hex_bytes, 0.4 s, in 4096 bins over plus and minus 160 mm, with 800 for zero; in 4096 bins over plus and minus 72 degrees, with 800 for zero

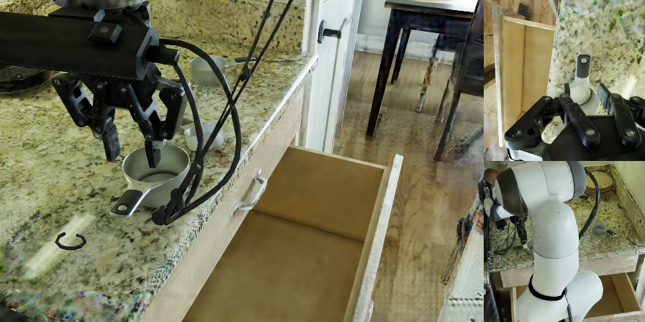R -120 276 387, -1 100 2, -97 -1 24, 46. Camera 379, 0 59 80, 100 0 0

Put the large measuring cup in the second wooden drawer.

7FA8027F98047FA7FB7B7
